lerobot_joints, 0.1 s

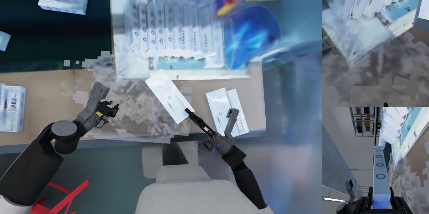R joints -50 12 -4 -118 81 28 23, 266 -47 127, 72 69 -5, -4 -3 -100, 29. L joints 38 74 -6 -126 -58 44 -2, 314 273 63, 38 -27 -88, -57 -82 0, 25. Camera 277 63 701, 2 0 -100, -5 -100 0
{"right_j1.pos": -49.8, "right_j2.pos": 12.0, "right_j3.pos": -4.1, "right_j4.pos": -118.3, "right_j5.pos": 81.1, "right_j6.pos": 28.5, "right_j7.pos": 22.6, "right_grip.pos": 41, "left_j1.pos": 38.5, "left_j2.pos": 73.6, "left_j3.pos": -6.3, "left_j4.pos": -125.7, "left_j5.pos": -57.7, "left_j6.pos": 43.7, "left_j7.pos": -2.2, "left_grip.pos": 35}

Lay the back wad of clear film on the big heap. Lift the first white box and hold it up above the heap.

{"right_j1.pos": -36.9, "right_j2.pos": 8.8, "right_j3.pos": -10.9, "right_j4.pos": -113.4, "right_j5.pos": 80.3, "right_j6.pos": 31.5, "right_j7.pos": 16.2, "right_grip.pos": 20, "left_j1.pos": 35.0, "left_j2.pos": 73.5, "left_j3.pos": -1.2, "left_j4.pos": -124.9, "left_j5.pos": -57.0, "left_j6.pos": 42.6, "left_j7.pos": -1.5, "left_grip.pos": 53}
